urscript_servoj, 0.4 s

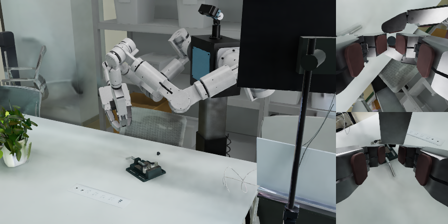R joints 143 -95 71 78 65 -93 143, 526 34 169, 1 85 -53, 98 -10 -14, 38. L joints -153 -98 122 -68 -63 108 -54, 530 35 196, -18 -50 -85, -1 -86 51, 21. Camera 903 1738 885, -32 -88 -34, -94 34 0
servoj([2.4915, -1.6667, 1.2415, 1.3609, 1.1355, -1.6159, 2.5029]) # right
rq_move(159) # right
servoj([-2.6751, -1.7064, 2.1363, -1.1856, -1.0999, 1.8858, -0.9407]) # left
rq_move(202) # left

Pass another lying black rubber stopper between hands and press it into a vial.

servoj([2.5135, -1.5988, 1.2760, 1.3763, 1.1872, -1.6618, 2.3487]) # right
rq_move(161) # right
servoj([-2.6743, -1.6982, 2.1451, -1.2174, -1.0952, 1.9047, -0.9698]) # left
rq_move(203) # left
